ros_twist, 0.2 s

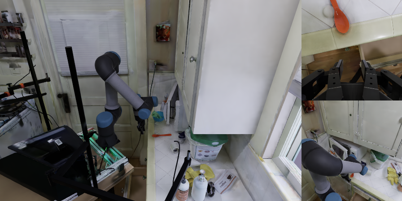R 238 -136 60, 6 -17 -98, -83 -55 4, 36. Camera -518 -1015 969, 61 63 -48, 72 -69 0

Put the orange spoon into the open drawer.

twist: {linear: {x: 0.189, y: -0.158, z: 0.102}, angular: {x: 0.11, y: -0.02, z: 0.88}}
gripper: {position: 0.036}
